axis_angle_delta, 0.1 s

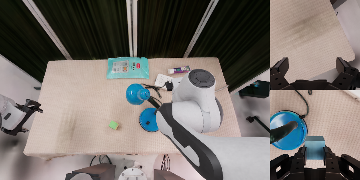R 392 -163 163, 0 -1 -100, 26 -97 1, 26. L 271 459 218, 0 0 -100, -93 38 0, 83. Camera 187 -4 840, 40 6 -92, 10 -99 -2

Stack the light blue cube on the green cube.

right position: -3.7 1.6 4.2; rotation: 0.04 -0.02 -1.00 14.6; gripper: 0.0
left position: 0.0 0.0 0.0; rotation: 0.40 -0.18 0.90 0.1; gripper: 8.3
